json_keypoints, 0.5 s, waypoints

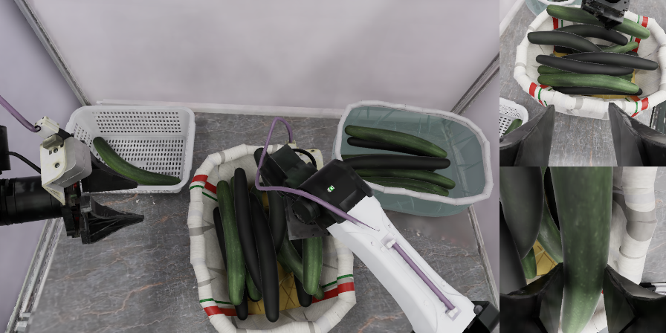R 295 -105 232, 32 -13 -94, 7 -98 16, 36. L 279 190 414, 29 -90 -32, -95 -31 2, 53. Camera 70 20 888, 49 -1 -87, 0 -100 1
{"right": {"points": [257.0, -89.0, 344.6, 293.4, -77.4, 227.4, 297.2, -132.6, 236.6]}, "left": {"points": [244.1, 298.4, 452.1, 244.4, 178.5, 414.9, 314.0, 201.5, 413.6]}}

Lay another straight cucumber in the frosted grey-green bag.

{"right": {"points": [251.3, -91.2, 354.8, 285.1, -83.0, 238.1, 289.8, -123.8, 244.0]}, "left": {"points": [244.2, 298.4, 452.1, 244.4, 178.5, 414.9, 314.1, 201.5, 413.5]}}
